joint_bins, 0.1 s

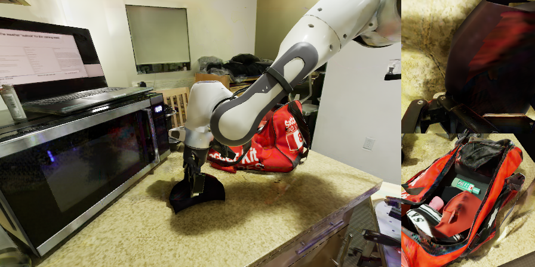R joints 3 34 19 -102 -6 146 -28, 657 262 18, 14 17 -98, -78 63 0, 87. Camera 346 617 406, 54 -76 -37, -83 -56 -5

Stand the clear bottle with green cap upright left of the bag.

128 128 128 128 128 128 128 254
